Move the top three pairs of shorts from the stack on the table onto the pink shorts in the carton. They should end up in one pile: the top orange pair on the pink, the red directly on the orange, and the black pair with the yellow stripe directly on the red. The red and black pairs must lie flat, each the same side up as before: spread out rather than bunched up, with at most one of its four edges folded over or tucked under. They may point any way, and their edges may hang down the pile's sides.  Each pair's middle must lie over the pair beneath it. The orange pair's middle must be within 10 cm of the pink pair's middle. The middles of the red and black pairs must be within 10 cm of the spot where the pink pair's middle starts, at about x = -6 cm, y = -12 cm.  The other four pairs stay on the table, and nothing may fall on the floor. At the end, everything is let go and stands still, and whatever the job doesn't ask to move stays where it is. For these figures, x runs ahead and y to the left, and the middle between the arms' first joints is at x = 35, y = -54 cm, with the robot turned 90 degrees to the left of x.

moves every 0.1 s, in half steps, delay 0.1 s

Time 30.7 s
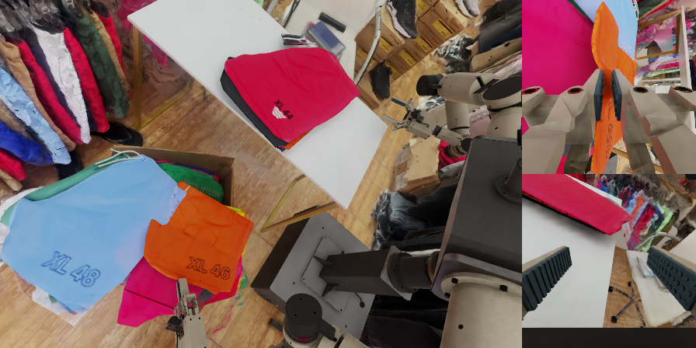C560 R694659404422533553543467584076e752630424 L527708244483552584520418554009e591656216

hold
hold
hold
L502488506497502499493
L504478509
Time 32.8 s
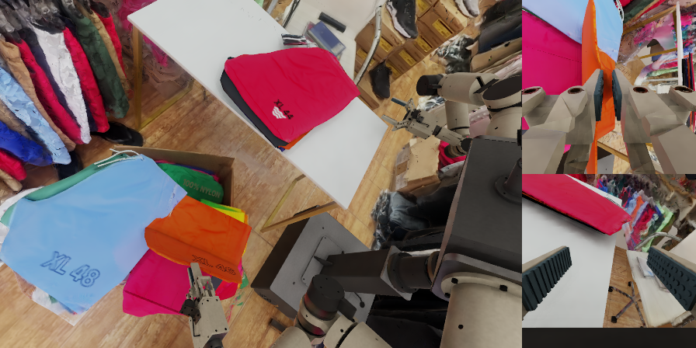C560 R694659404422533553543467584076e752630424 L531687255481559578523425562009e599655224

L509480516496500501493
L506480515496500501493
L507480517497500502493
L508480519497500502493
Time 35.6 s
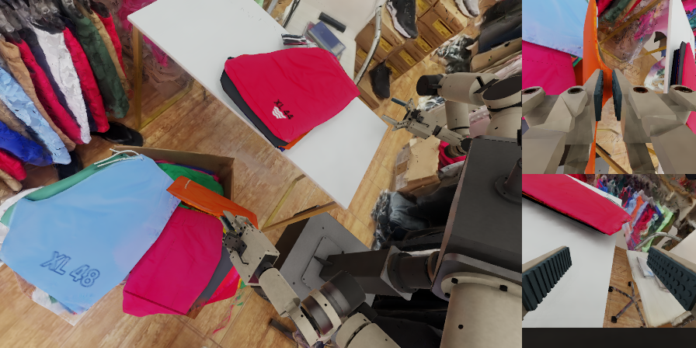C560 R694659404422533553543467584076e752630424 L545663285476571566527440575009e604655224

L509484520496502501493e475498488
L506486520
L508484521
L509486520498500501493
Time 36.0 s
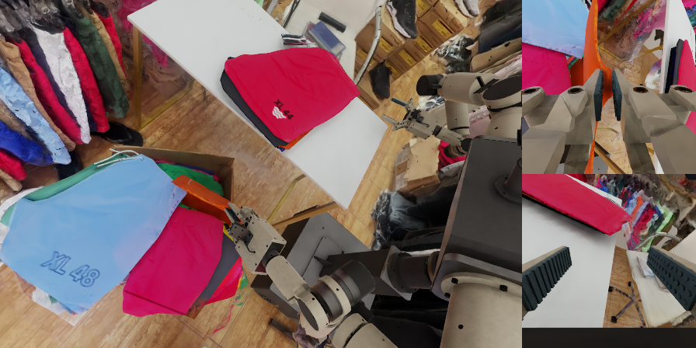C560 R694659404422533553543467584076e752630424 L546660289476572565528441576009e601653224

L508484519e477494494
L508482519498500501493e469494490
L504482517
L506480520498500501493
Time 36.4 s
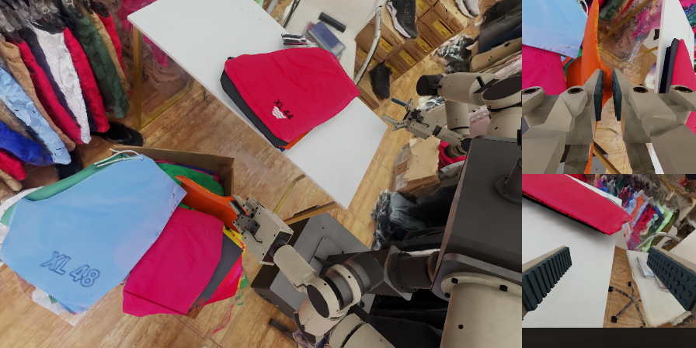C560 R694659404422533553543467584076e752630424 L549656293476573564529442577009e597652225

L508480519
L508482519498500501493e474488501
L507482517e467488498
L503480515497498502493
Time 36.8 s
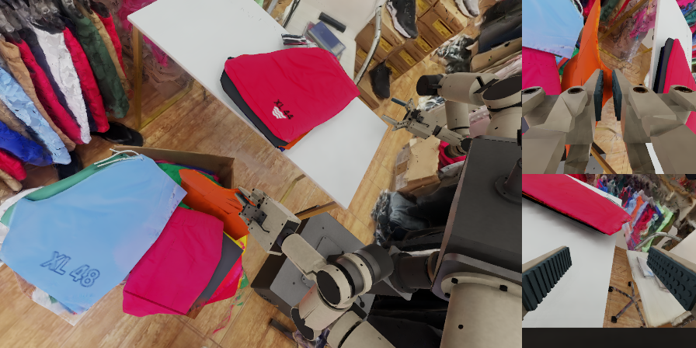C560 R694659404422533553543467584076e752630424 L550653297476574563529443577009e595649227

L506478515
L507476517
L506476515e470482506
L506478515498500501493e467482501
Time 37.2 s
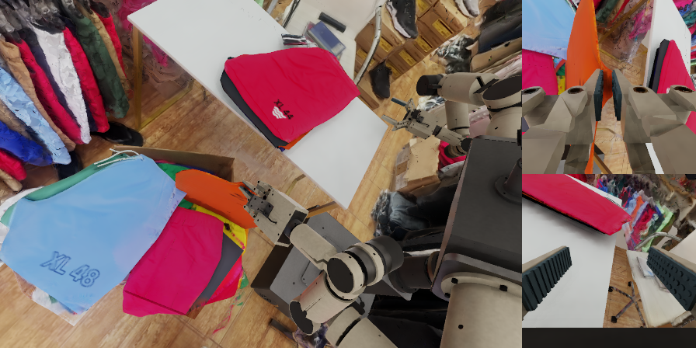C560 R694659404422533553543467584076e752630424 L552648301475574562529444578009e591646231

L504478512
L504476512
L504474512
L504474512e472476509
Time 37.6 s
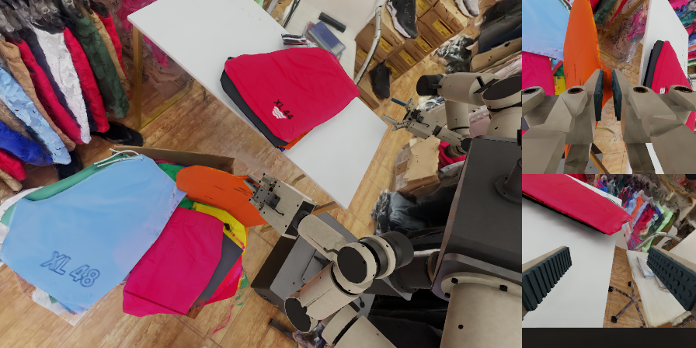C560 R694659404422533553543467584076e752630424 L553643304474575561529445579009e586642233

L506474513497500499493e467474506
L502476510
L502474510
L503474508
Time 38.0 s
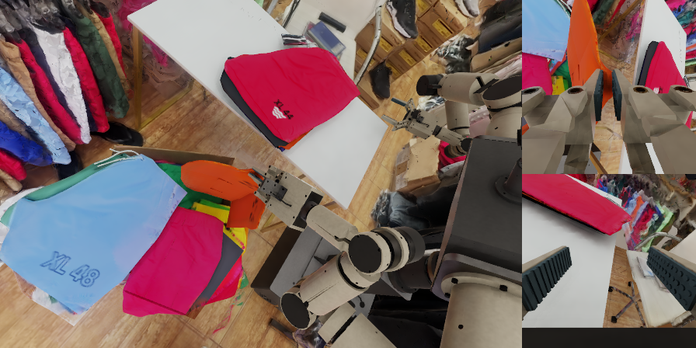C560 R694659404422533553543467584076e752630424 L554637306475576560529447579009e582636236

L503472508e473474504
L503472508e470472502
L500472507
L503474508
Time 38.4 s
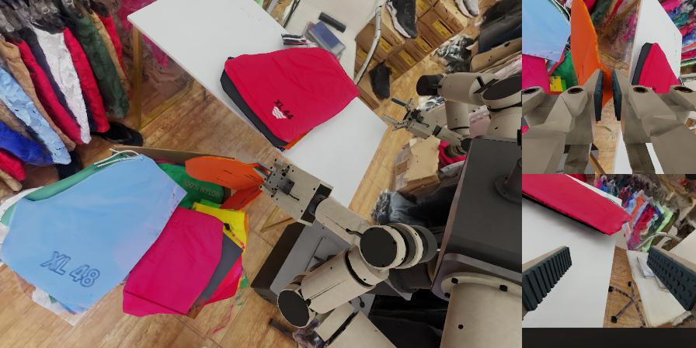C560 R694659404422533553543467584076e752630424 L555632308475576560529446579009e578631237

L502474506
L501472504e472470502
L501470504498500501493e467466498
L498472501
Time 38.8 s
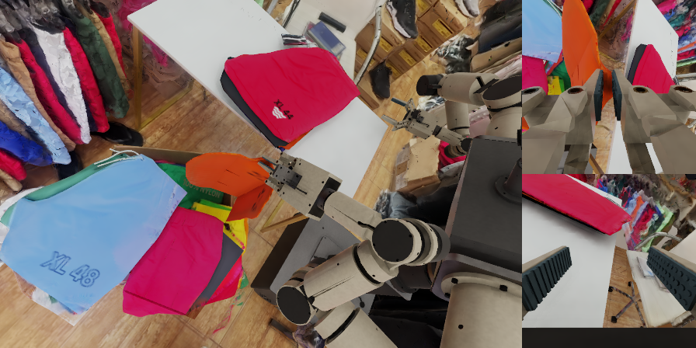C560 R694659404422533553543467584076e752630424 L555627309475576560529446579009e575627239

L499472503
L501474504
L501472502e476470497
L500472500e471468493
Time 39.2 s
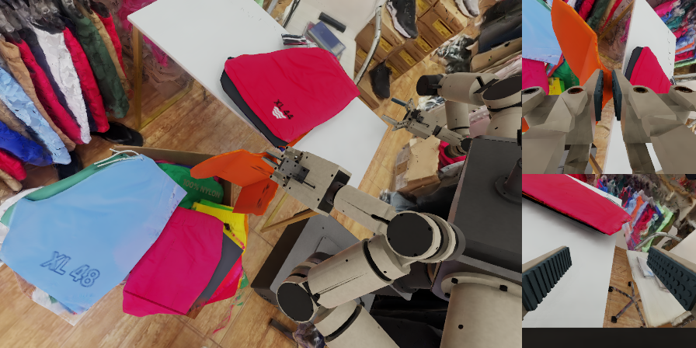C560 R694659404422533553543467584076e752630424 L555621309474576560529447580009e572621241

L496470501
L498472501
L500472500
L500472500e478470493
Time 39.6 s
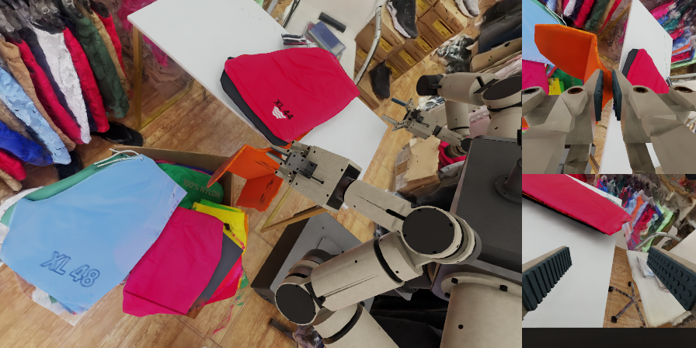C560 R694659404422533553543467584076e752630424 L555615309474576560529447580009e568614241

L500484500e480480489
L496496498
hold
hold
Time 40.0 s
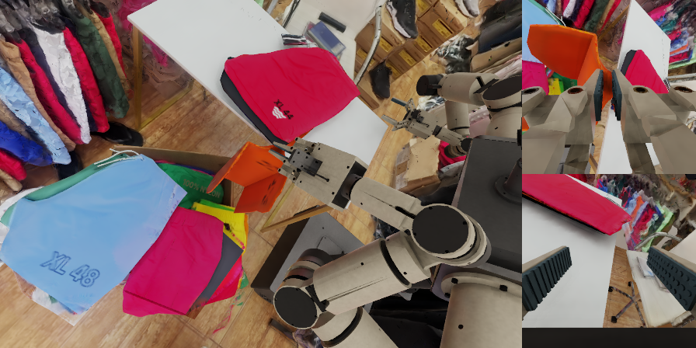C560 R694659404422533553543467584076e752630424 L555612309474576560529447580009e566610241

hold
hold
hold
hold
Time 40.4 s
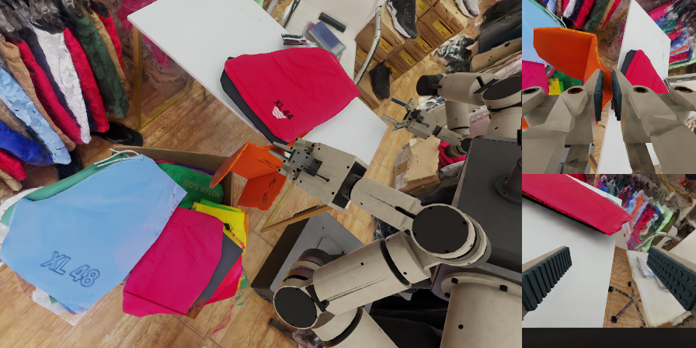C560 R694659404422533553543467584076e752630424 L555612309474576560529447580009e565610241

hold
hold
hold
hold
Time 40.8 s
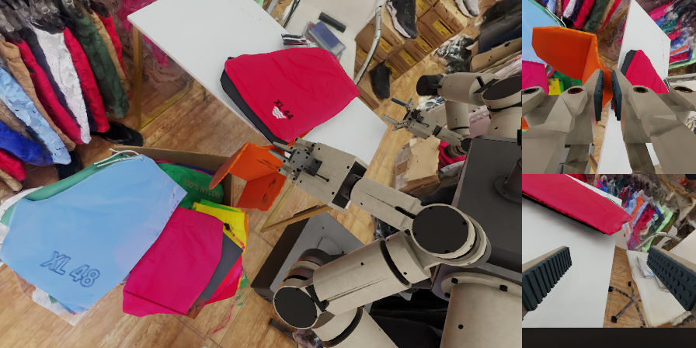C560 R694659404422533553543467584076e752630424 L555612309474576560529447580009e565610241

hold
hold
hold
hold
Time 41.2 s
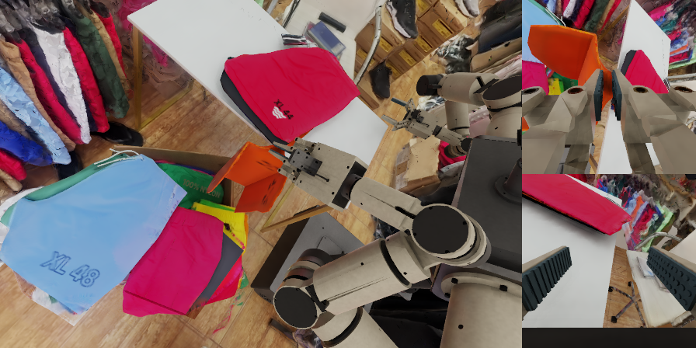C560 R694659404422533553543467584076e752630424 L555612309474576560529447580009e565610241

hold
hold
hold
hold
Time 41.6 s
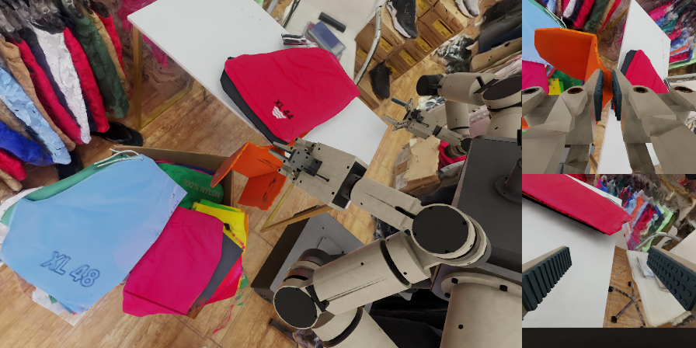C560 R694659404422533553543467584076e752630424 L555612309474576560529447580009e565610241

hold
hold
hold
hold
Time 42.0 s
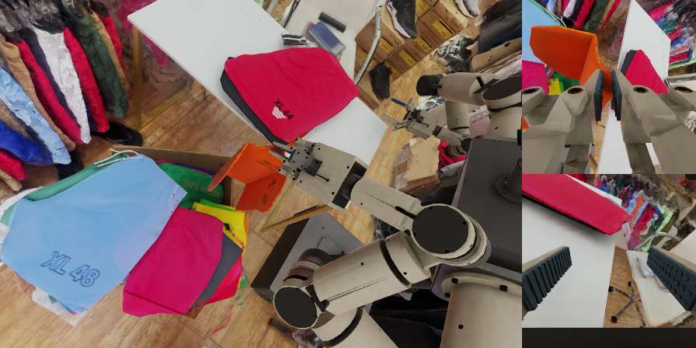C560 R694659404422533553543467584076e752630424 L555612309474576560529447580009e565610241

hold
hold
hold
hold
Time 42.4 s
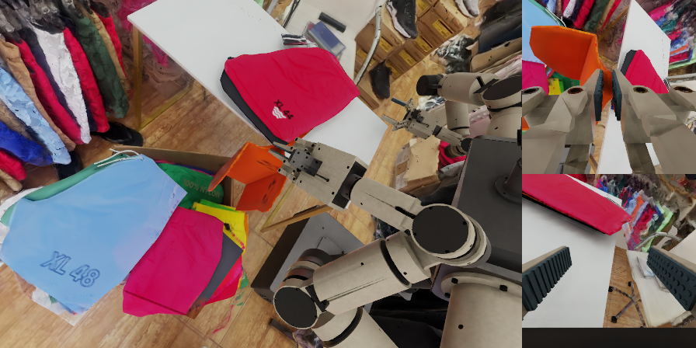C560 R694659404422533553543467584076e752630424 L555612309474576560529447580009e565610241

hold
hold
hold
hold
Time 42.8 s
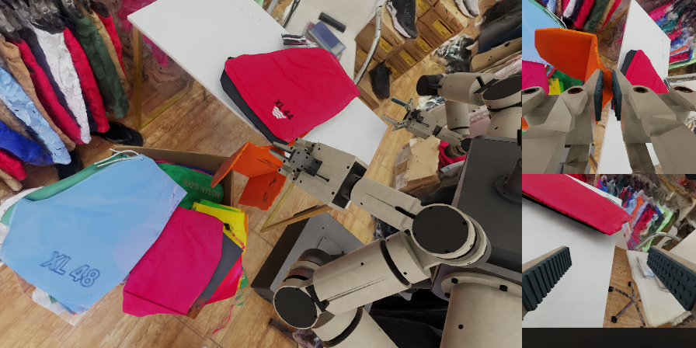C560 R694659404422533553543467584076e752630424 L555612309474576560529447580009e565610241

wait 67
L496498505e499500498
L481496515503500498493e495498496
L462490526505500494492e490496492
L441486534509498492493e487490492
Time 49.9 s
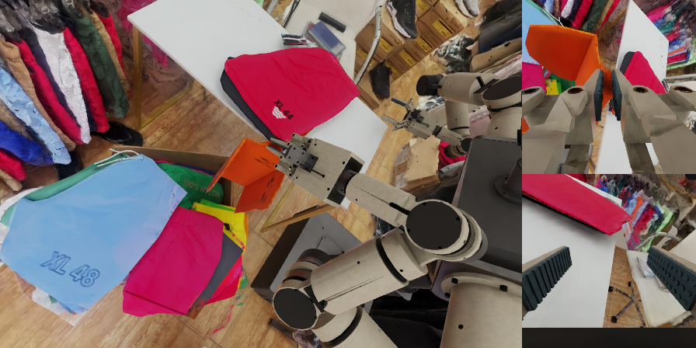C560 R694659404422533553543467584076e752630424 L552611312475575561529445579009e565610240

L421484538511498492493e485488489
L405484539514496493493e481486487
L389484536514494493493e481482487
L378488528515492494493e481480487
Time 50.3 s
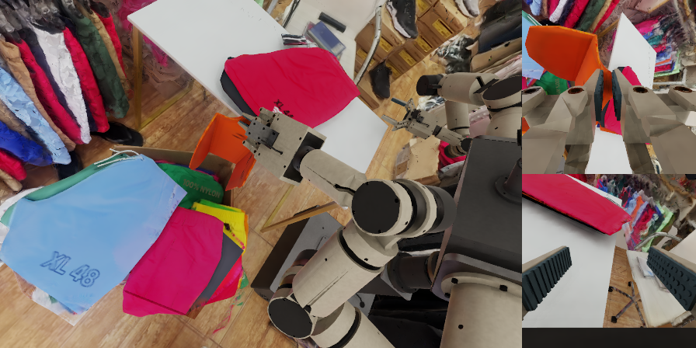C560 R694659404422533553543467584076e752630424 L534608321479570568523436574009e561607238

L373492520517492496493e481482484
L375498509515492497493e483482485
L382504502513490498493e484484487
L394510495513490501493e485486486
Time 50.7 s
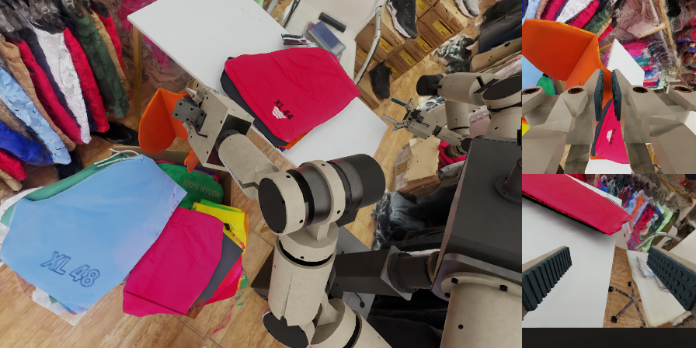C560 R694659404422533553543467584076e752630424 L507606325476562574517427567008e557603235

L414512492508492502493e489490488
L435512491506494501493e493490493
L465504495e495494496
L489502498e498498497
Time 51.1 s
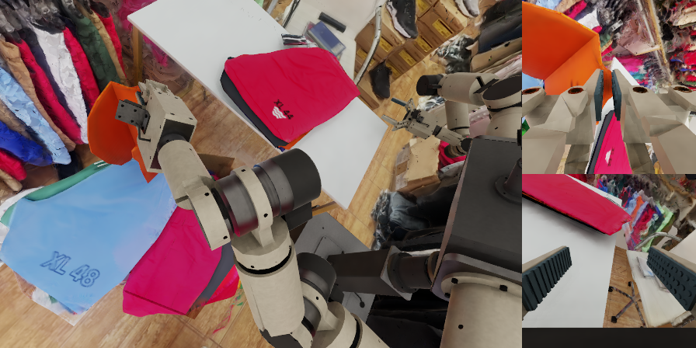C560 R694659404422533553543467584076e752630424 L490609323471558577515424563008e555601233

hold
hold
hold
hold
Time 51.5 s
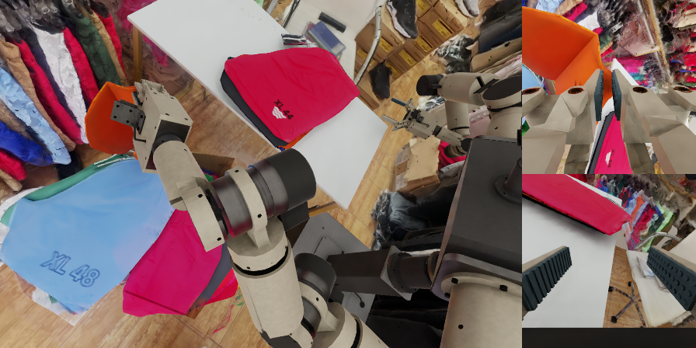C560 R694659404422533553543467584076e752630424 L490609323471558577514424563008e555601232

hold
hold
L505500497e500504500
L520504491494504502493e503510501
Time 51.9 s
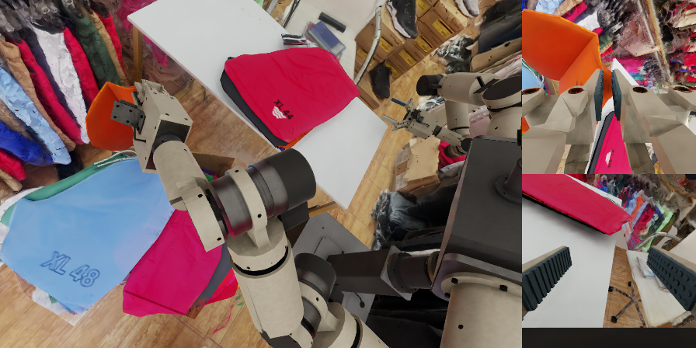C560 R694659404422533553543467584076e752630424 L490609323471558577515424563008e555601232

L539510483488506504493e507514503
L553512471485510506493e507522503
L562516459482510505493e509526503
L564518448480510506493e512528504
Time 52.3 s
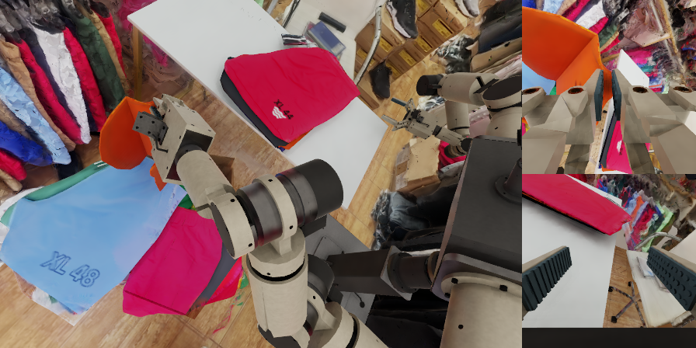C560 R694659404422533553543467584076e752630424 L499611318474564572521431569008e556605233

L563518439480508506493e512528504
L558518436480506506493e511526502
L552518435482504505493e511524502
L542518441485502506493e510522500
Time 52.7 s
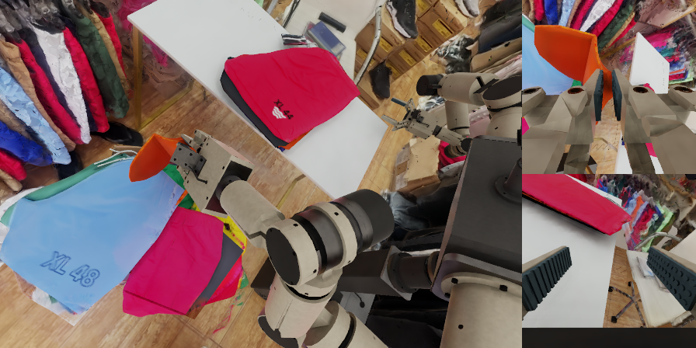C560 R694659404422533553543467584076e752630424 L512615304474574563528444578009e559611233

L531514454491502504493e508518502
L518508473494500502493e506510501
L506502491e500502500
hold
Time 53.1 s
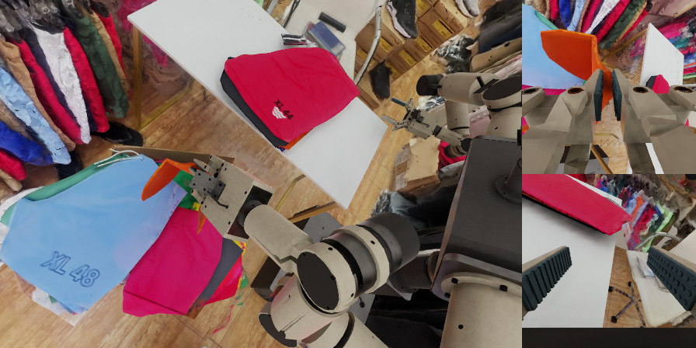C560 R694659404422533553543467584076e752630424 L518617296473577558530450581009e560614233

hold
hold
hold
hold
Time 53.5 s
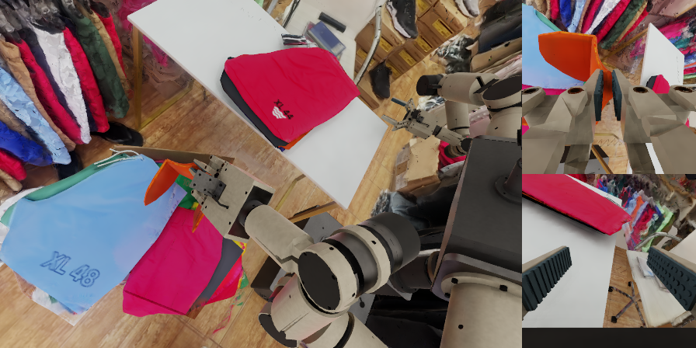C560 R694659404422533553543467584076e752630424 L518617296473577557530450581009e560614233

hold
hold
hold
hold
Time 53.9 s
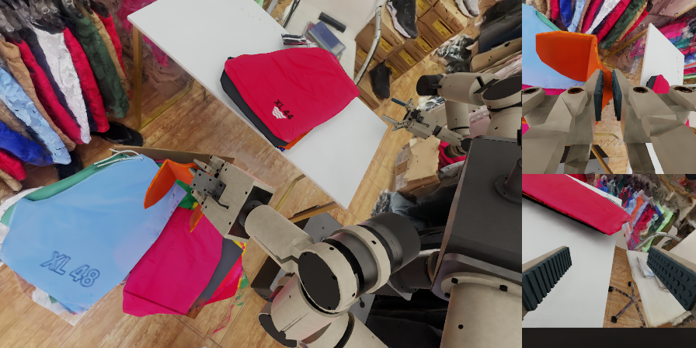C560 R694659404422533553543467584076e752630424 L518617296473577557530450581009e560614233

L478506489e491500487
L419524454499494498493e471502455
L361540409499488498493e454502420
L338548376500484500493e450500401
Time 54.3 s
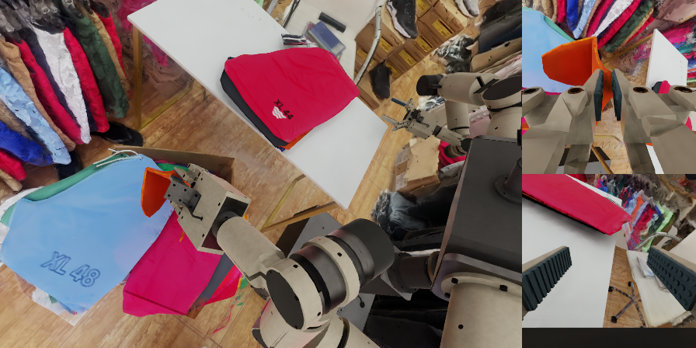C560 R694659404422533553543467584076e752630424 L506621289471578556527450582009e556614227

L354544370500482500493e461500405
L408530406500486500493e477498436
L465510461e493500473
L494502492
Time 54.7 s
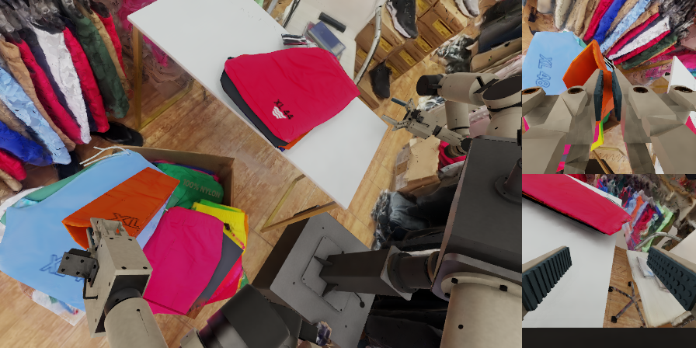C560 R694659404422533553543467584076e752630424 L481628267466577553519450585009e549614211

hold
hold
hold
hold
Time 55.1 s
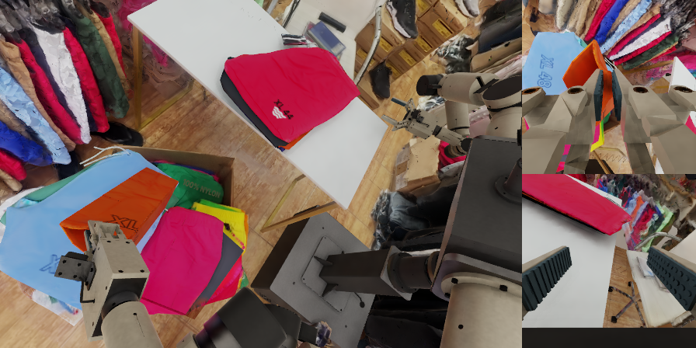C560 R694659404422533553543467584076e752630424 L481628267466577553519450585009e549614210

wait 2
L507504495502504499492e502506496
L525510483508512497493e504520488
L544514465513518494493e508538480
L556518444518522495493e513548474
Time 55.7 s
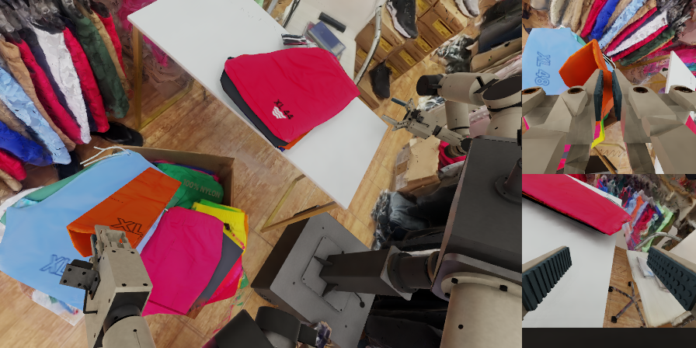C560 R694659404422533553543467584076e752630424 L485630264470576558523447581009e550617208

L562520428520524498493e518556470
L561522419521520502493e520554469
L553520422519516506493e521548471
L541518433513512505493e517536476
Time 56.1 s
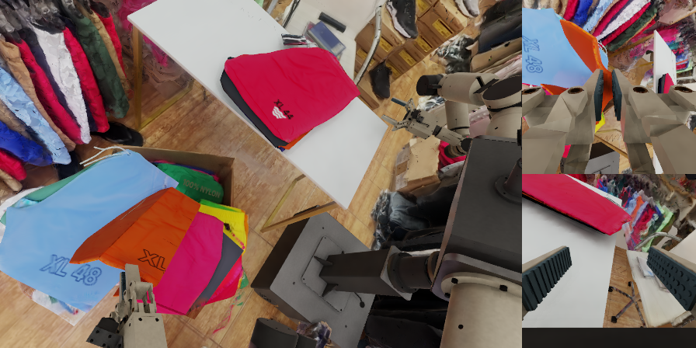C560 R694659404422533553543467584076e752630424 L498634249481566573536436568009e553627203

L525512456509506503493e510520486
L510504483e505508497
hold
hold
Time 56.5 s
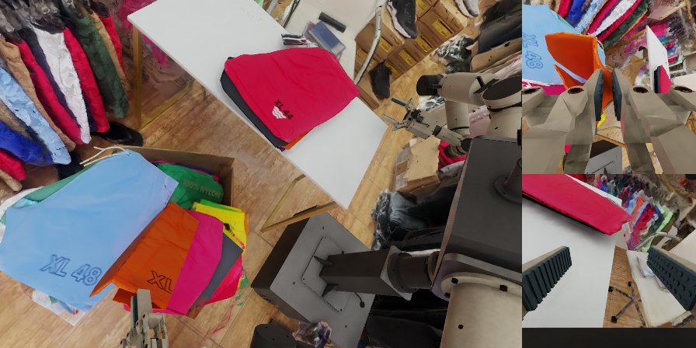C560 R694659404422533553543467584076e752630424 L502636241483561577540433562009e555632200

hold
hold
L497510495498500501493e503504498
L487538478494498502493e508514487
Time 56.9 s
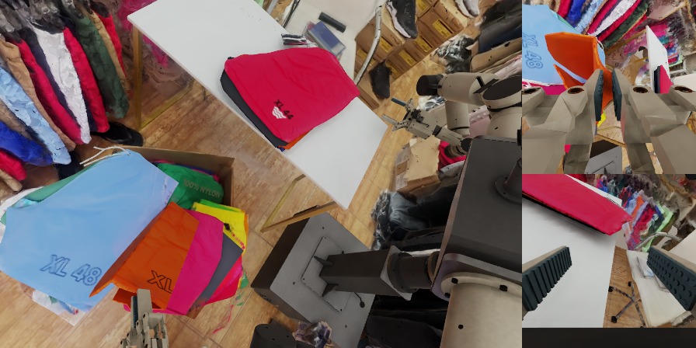C560 R694659404422533553543467584076e752630424 L502636241483561577541433562009e556632199

L475572454490496502493e516526474
L470600433486496505493e524534464
L476618417482498505493e529536461
L484622407479500505493e531534457
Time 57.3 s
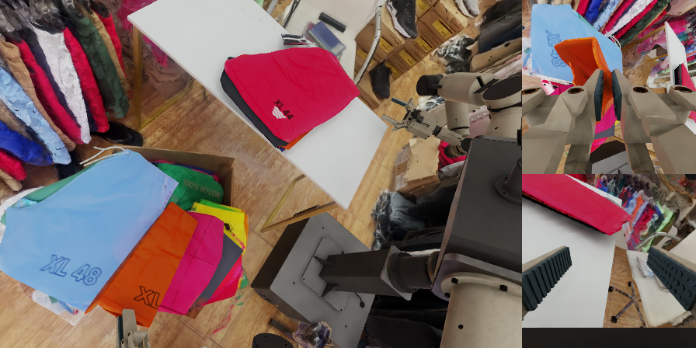C560 R694659404422533553543467584076e752630424 L497653229479567571541440569009e559638194

L490612409479500505493e530530459
L498590423481500504493e524524468
L503554452488502501493e515514480
L502520482e506504491
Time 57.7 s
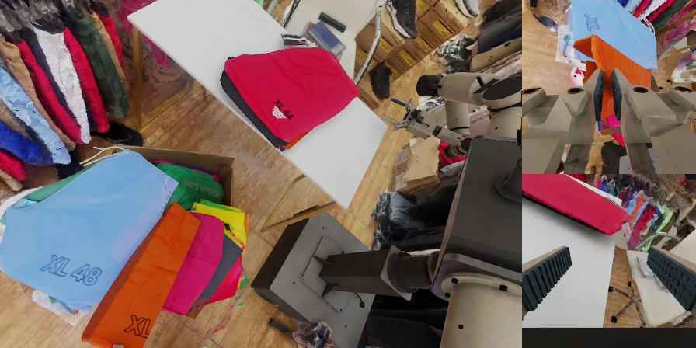C560 R694659404422533553543467584076e752630424 L495674212477576561544452576009e565643187

L499504496
hold
hold
hold
L500490507503498501493e499500503
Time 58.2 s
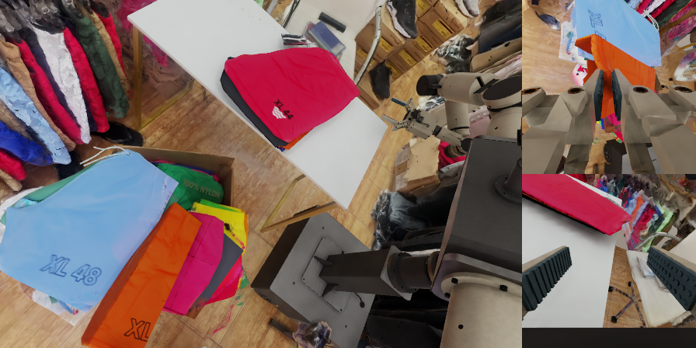C560 R694659404422533553543467584076e752630424 L495675211477576560544453576009e565643186

L499464527508496497493e493494507
L500434549516494491493e481482511
L503408564522492487493e473474514
L510392571524494486493e470468516
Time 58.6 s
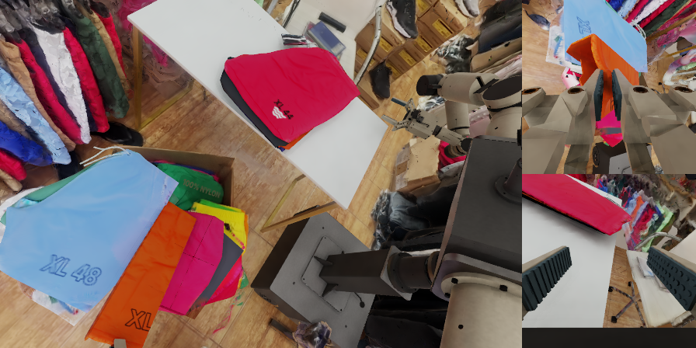C560 R694659404422533553543467584076e752630424 L495665219479572566539444573009e562641187

L518388568521496485493e468464517
L524396559517496483493e470464516
L526410548514498485493e475466513
L521430534509500489493e480474509
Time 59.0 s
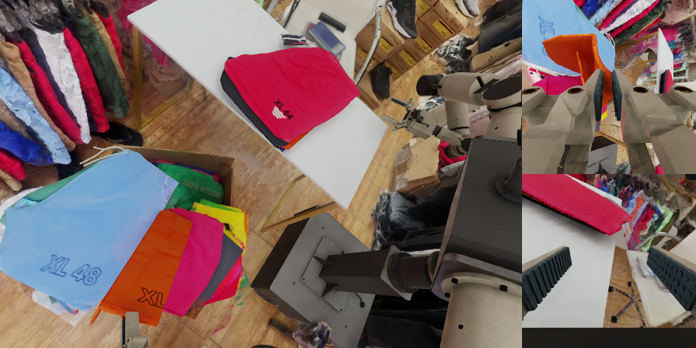C560 R694659404422533553543467584076e752630424 L500643233485563576528429565009e557634191

L513460518505500494493e489482505
L505484507e497494502
hold
hold
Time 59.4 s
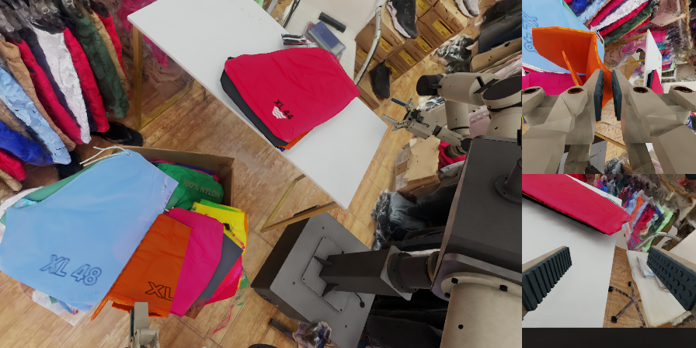C560 R694659404422533553543467584076e752630424 L502635236487561578525426562009e554631192

hold
hold
L502494510e499498506
L511480541496500498493e496490522
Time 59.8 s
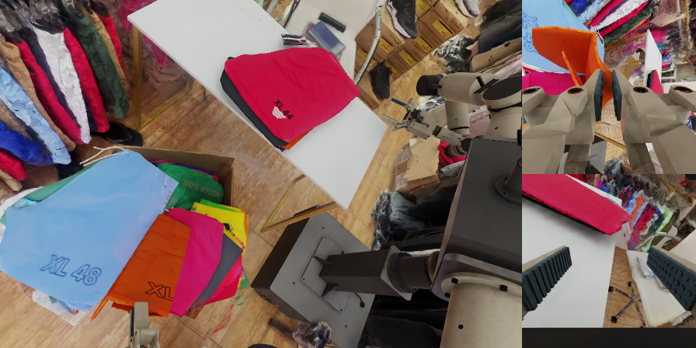C560 R694659404422533553543467584076e752630424 L503635237487561578525426562009e554630193

L524462576492500498493e492482542
L538444603491502501493e492476555
L551436618492502503493e493470563
L562436618493502505493e497468566
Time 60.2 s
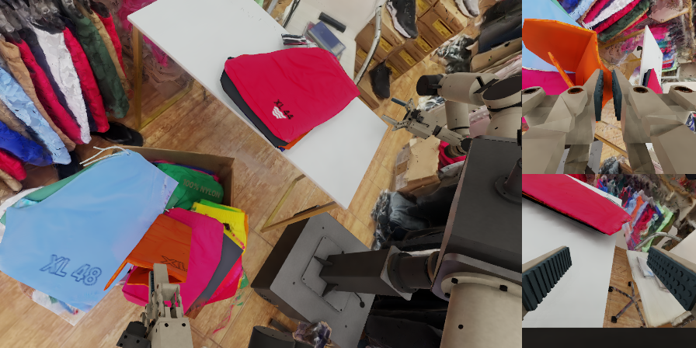C560 R694659404422533553543467584076e752630424 L509626254488565575525429566009e553626201

L566440605495502506493e498468560
L559452581495502506493e500472549
L539472549496502505493e501482529
L515490519e501494512
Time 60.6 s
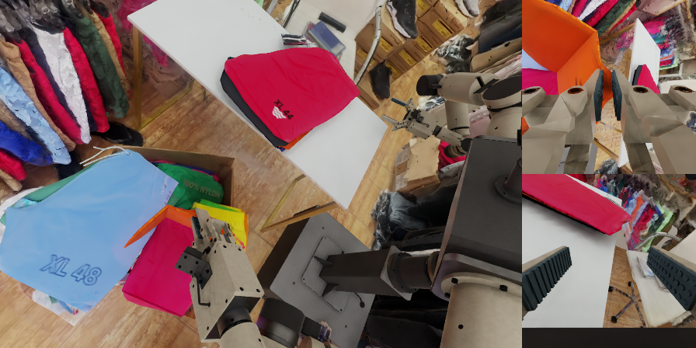C560 R694659404422533553543467584076e752630424 L521615274486568572528433569009e552621212

L502498503
hold
hold
hold
